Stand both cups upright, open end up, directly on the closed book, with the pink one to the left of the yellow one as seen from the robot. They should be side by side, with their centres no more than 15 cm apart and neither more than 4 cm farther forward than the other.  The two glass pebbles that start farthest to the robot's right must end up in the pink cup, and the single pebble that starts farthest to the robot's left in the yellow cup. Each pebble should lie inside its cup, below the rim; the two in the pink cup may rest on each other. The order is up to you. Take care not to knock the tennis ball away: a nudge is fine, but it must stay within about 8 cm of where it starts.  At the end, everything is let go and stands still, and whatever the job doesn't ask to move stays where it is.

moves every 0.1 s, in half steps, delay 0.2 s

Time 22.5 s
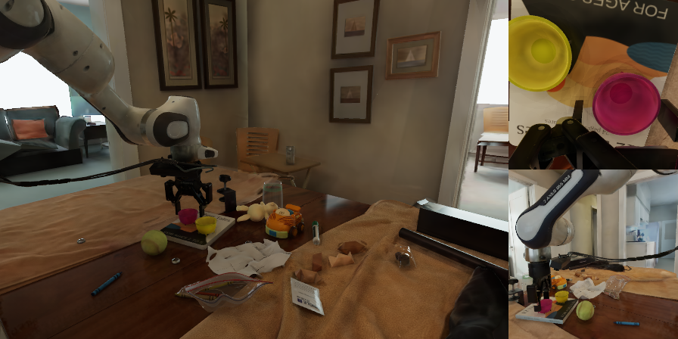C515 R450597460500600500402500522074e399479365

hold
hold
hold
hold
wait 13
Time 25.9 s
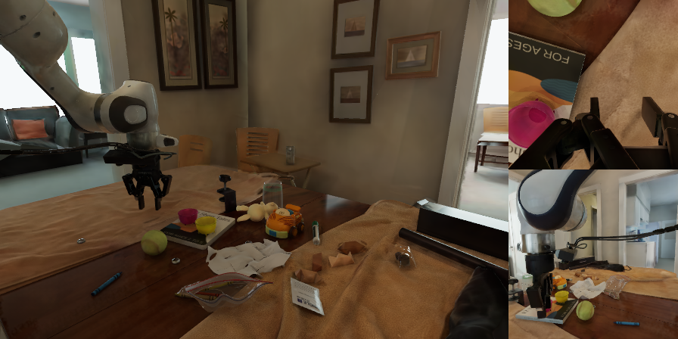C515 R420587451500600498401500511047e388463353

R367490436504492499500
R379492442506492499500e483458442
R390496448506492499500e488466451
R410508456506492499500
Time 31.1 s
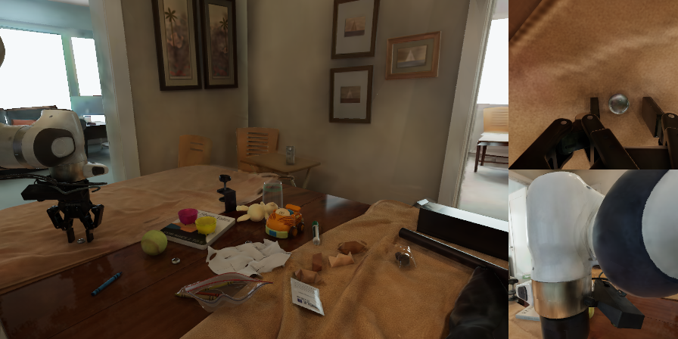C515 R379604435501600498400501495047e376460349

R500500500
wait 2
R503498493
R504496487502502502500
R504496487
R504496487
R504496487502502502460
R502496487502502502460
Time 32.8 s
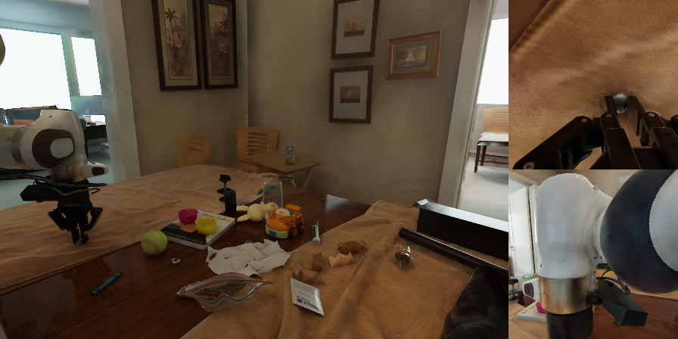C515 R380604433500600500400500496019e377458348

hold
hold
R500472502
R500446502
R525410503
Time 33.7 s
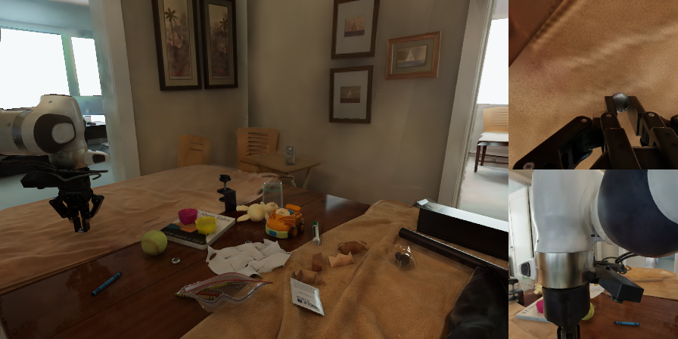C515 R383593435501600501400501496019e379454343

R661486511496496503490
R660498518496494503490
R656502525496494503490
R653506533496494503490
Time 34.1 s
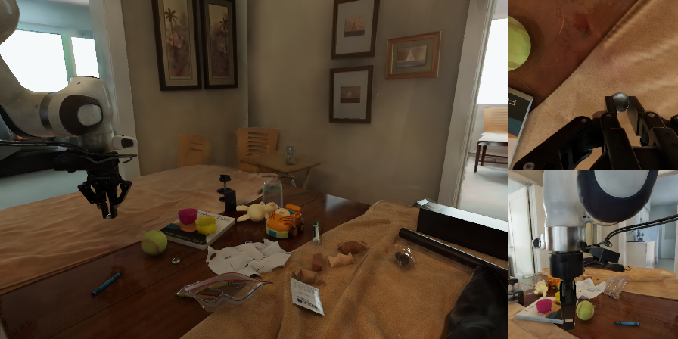C515 R408585434501600501400501498019e387452339

R650508538497494505490
R646510541497494505490
R646512541499494504490
R636512541499494504490e555550554
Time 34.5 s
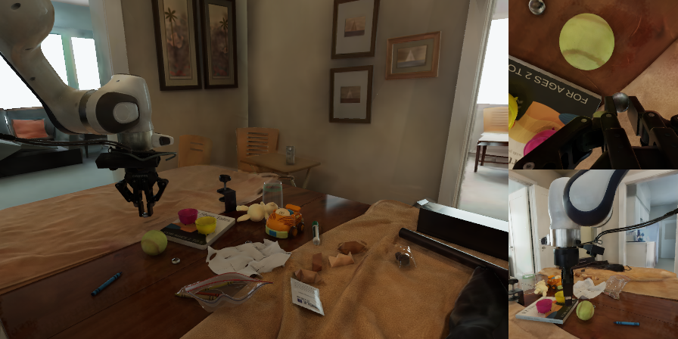C515 R432584435502600500400502497019e393454342

R626512539499494504490e555552551
R607512538499496504490
R593514539499494506490
R574518536499494506490
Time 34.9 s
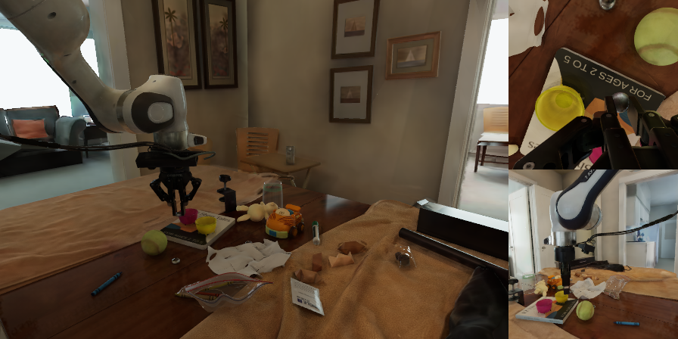C515 R452584437503600500400503498019e400459347

R560522537499494506490
R541526533501494506490
R527528532501494506490
R512522528501494506490
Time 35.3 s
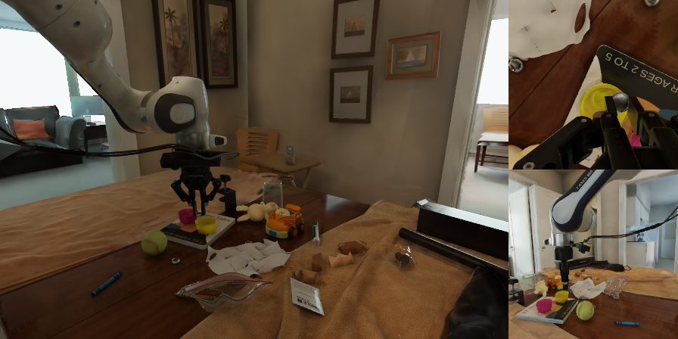C515 R462585438503600499400503497019e404462350

R505516527501496506490
R503510526502496508490
R502508522502496508490
R502506520502496508490
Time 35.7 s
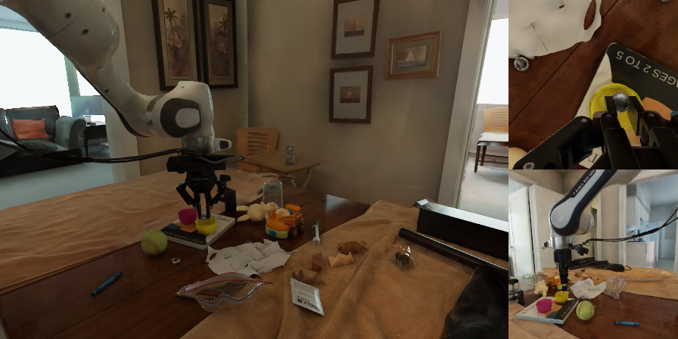C515 R464588439503600499400503497019e406465352

R502506520501496506490
R503506518501496504490
R503506514
R502504508
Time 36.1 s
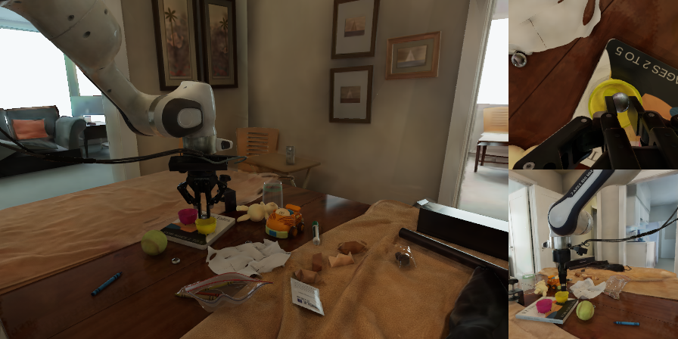C515 R464588441501600499400501496019e406466353

hold
hold
hold
R497498496
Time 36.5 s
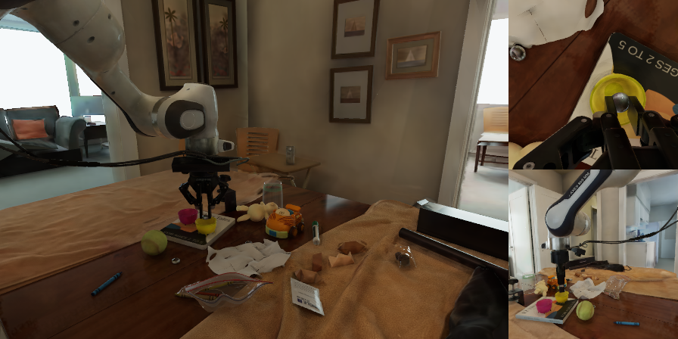C515 R465589442500600499400500495019e407467354

R497498496
R497498496
R497498496
R497498496
R497498496
R497498496
R497498496
R497498496
R497498496
R497498496
R497498496
R497498496
R499504496
R499510496
R501514496
R502518500
R504520501
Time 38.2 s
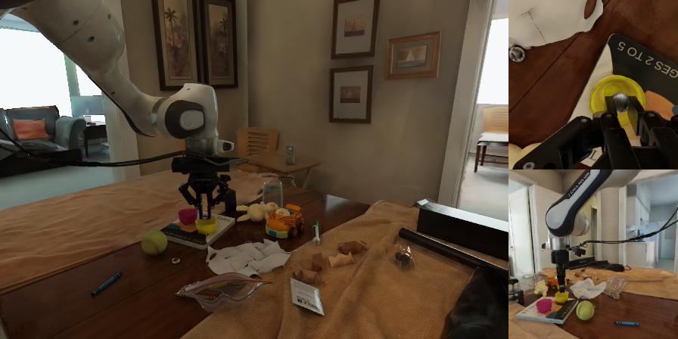C515 R464589442500600499400500495019e407467354

R505518505
R507516507
R508514509504500499514
R508512511504500499509
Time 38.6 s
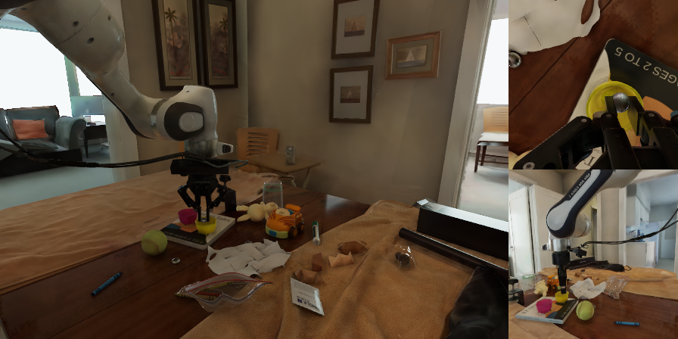C515 R464591440499600498400499495019e407467354

R510512510504500499509
R510512508
R507510507
R505508505
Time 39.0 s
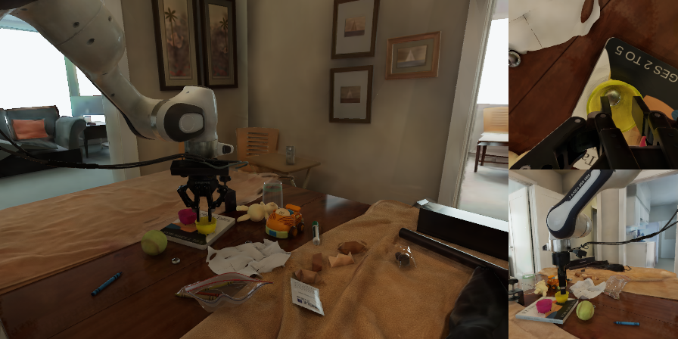C515 R464591441500600499400499496028e407468354

R503502506
R501498506
R501496506
R501496506
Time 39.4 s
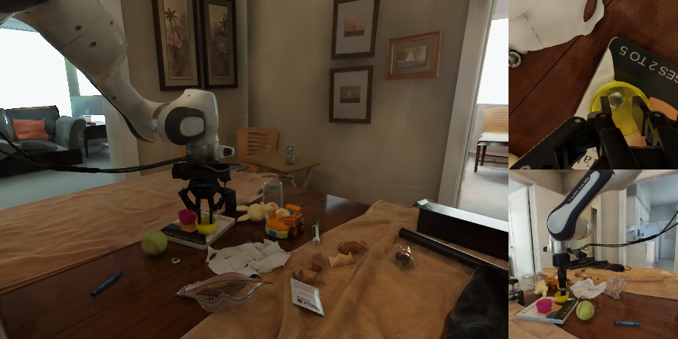C515 R465593441500600500400500495028e407468355

R501498504
hold
hold
hold
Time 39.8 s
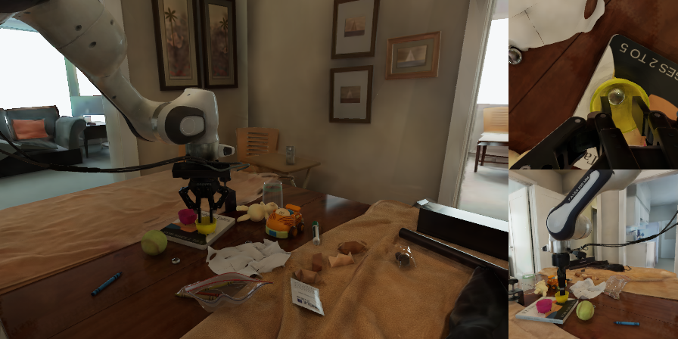C515 R465592442500600500400500495028e407468355

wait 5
R500474498
R500450498
R493414483500494500500
R487384464500488498500
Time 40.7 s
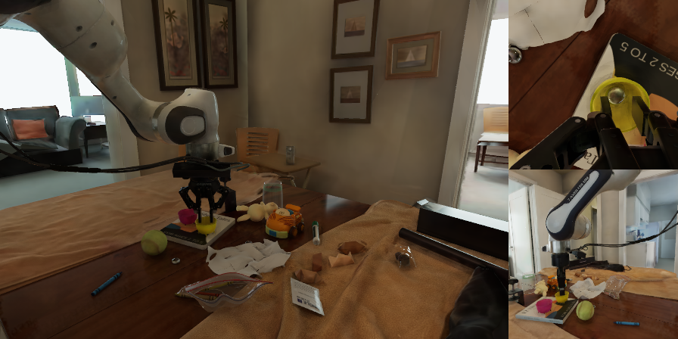C515 R465591443499600500400499495028e407467354

R471388422500482498512
R455404384497480496512
R436444349497478496508
R424476331496478499500
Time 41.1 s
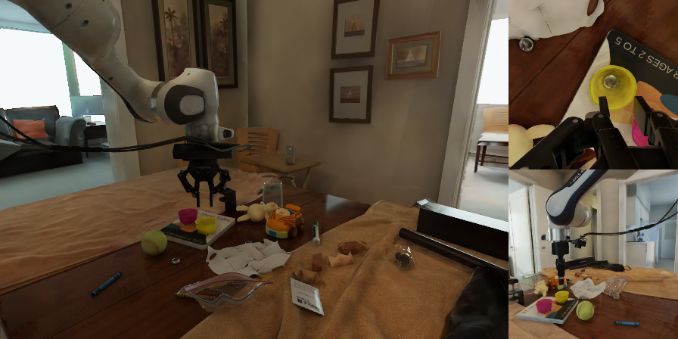C515 R464577440499600501401499489040e405461347

R424516340500478498500
R431542353501476496500
R447568386501476496500
R461582416501476496500
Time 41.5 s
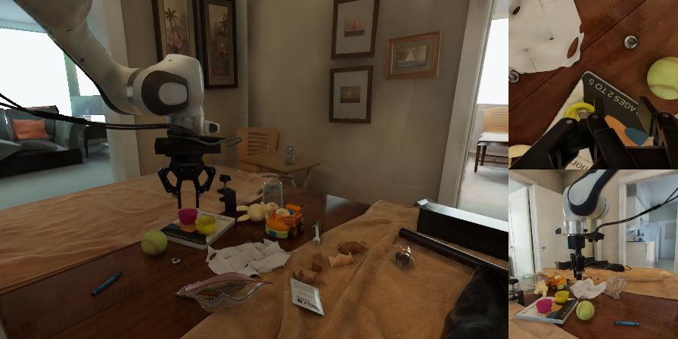C515 R455576421498600499402498479039e402452336

R476582448503476495500
R484580469503476495500
R489570484504478497500
R492562491504478497500
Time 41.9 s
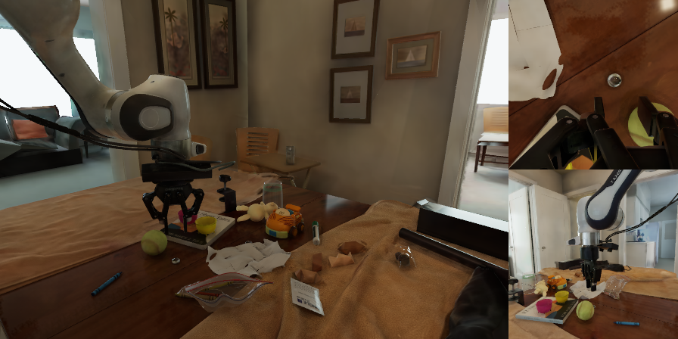C515 R451588411499600498405498468039e402450334

R497548493504484497500
R497536493504492497500
R497520493
R497508494
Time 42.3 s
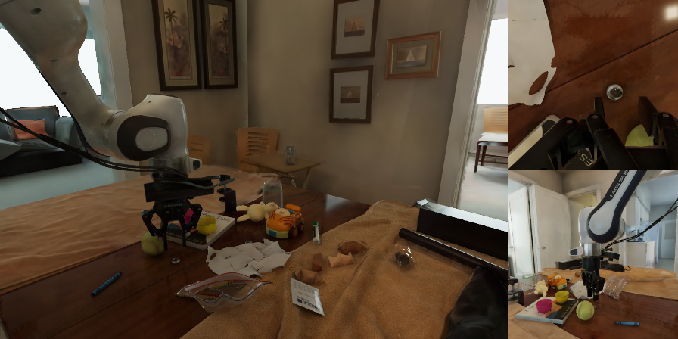C515 R451596411499600498408499460039e402453338

R497502494
R497500494
R497500494
R497500494
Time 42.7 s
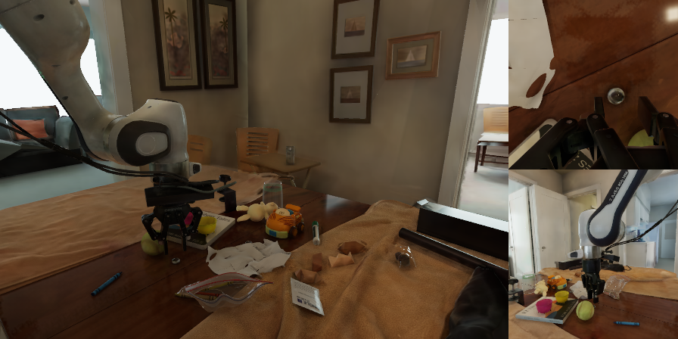C515 R451597411500600498409499459039e403454339

R495500493
R494500491
R495498493
R495494495
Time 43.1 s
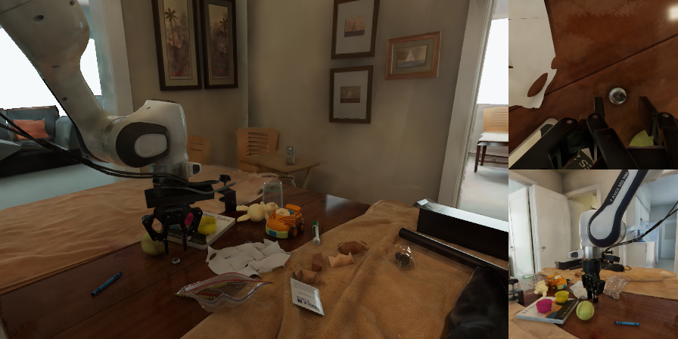C515 R451598411500600499409500459039e403454339

R497492496
R498492498
R498494500
hold
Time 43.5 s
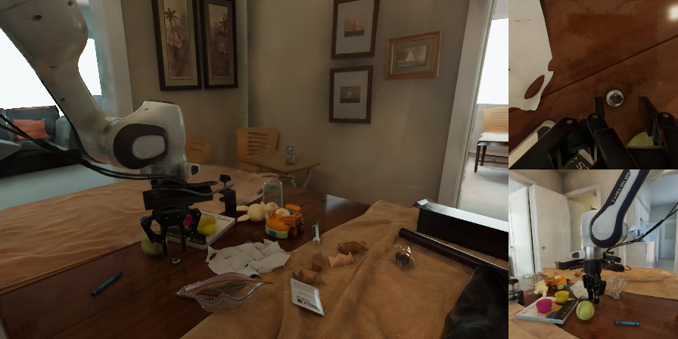C515 R451598410500600500409500459039e403453338

hold
hold
hold
R502508502
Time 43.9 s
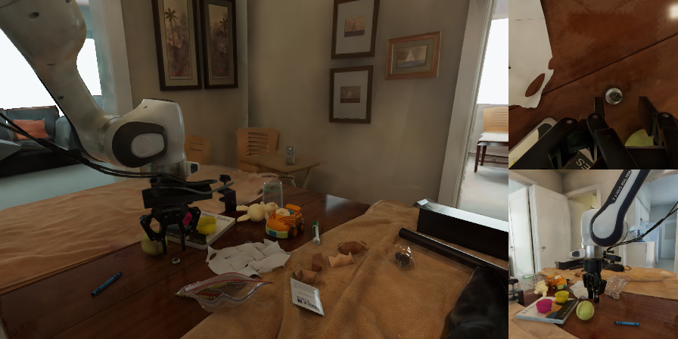C515 R450597410500600500409500459039e403453338

R505512503
R507516505
R509520506
R512526508
R512526510
R512528512
R513530514
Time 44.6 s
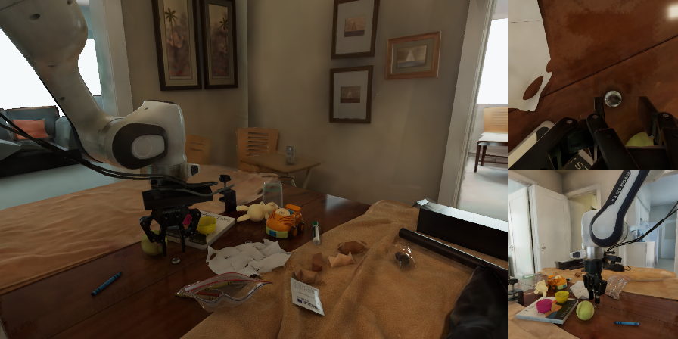C515 R450598409499600500409499459039e403453338

R513528514
R511526516
R510524518
R510522518
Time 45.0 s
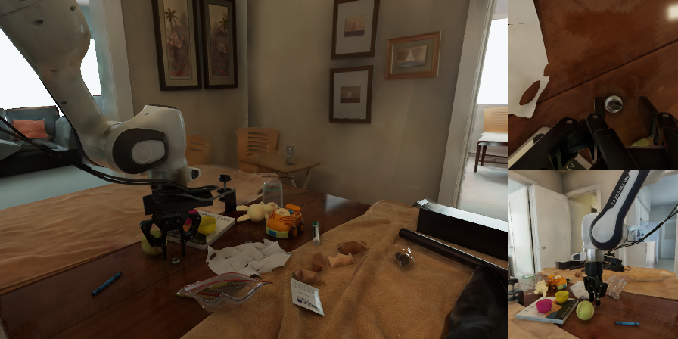C515 R450600409499600500409499459039e404454340

R510522520
R510522520
R510522520
R510524520
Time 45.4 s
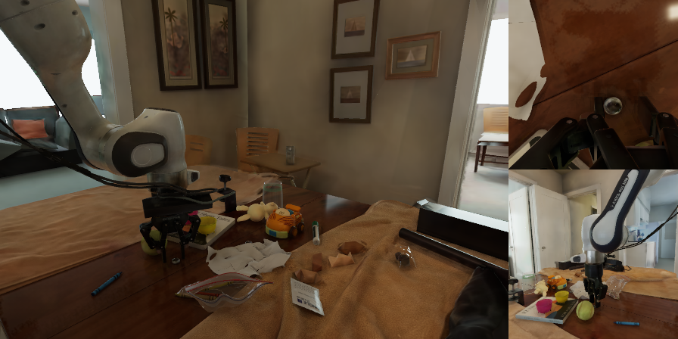C515 R450602409499600500409499459039e404455341

R510524520
R510524520
R510524522
R512524520
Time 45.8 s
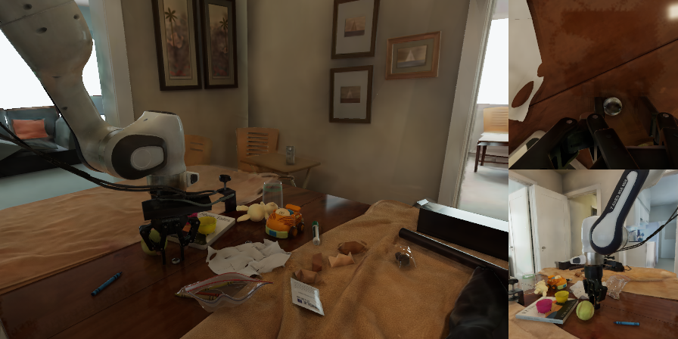C515 R449604410499600500409499459039e404456342

R512524520
R514524518
R514524518
R514526518
